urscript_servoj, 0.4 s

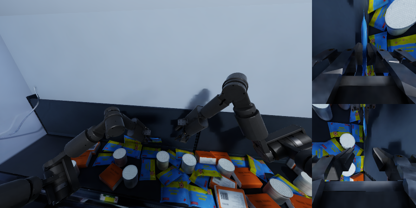R joints -20 81 59 -100 52 117 -29, 543 -120 236, 42 32 -85, 91 -13 40, 45. L joints -139 -98 145 -94 -25 91 35, 613 31 136, 43 -40 -81, -85 12 -51, 7. Torso joints 260. Base. Camera 107 -1 629, 90 -1 -44, 0 -100 1
servoj([-0.3428, 1.4081, 1.0313, -1.7507, 0.9097, 2.0373, -0.5146]) # right
rq_move(109) # right
servoj([-2.4247, -1.7163, 2.5366, -1.6352, -0.4375, 1.5871, 0.6146]) # left
rq_move(231) # left
set_torso([0.260])
set_base([0.000, 0.000, 0.0000])

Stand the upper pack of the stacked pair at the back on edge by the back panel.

servoj([-0.2895, 1.4428, 1.0115, -1.7094, 0.9136, 2.0425, -0.4876]) # right
rq_move(106) # right
servoj([-2.4519, -1.6989, 2.4813, -1.6401, -0.5255, 1.5917, 0.5952]) # left
rq_move(248) # left
set_base([0.000, 0.000, 0.0003])
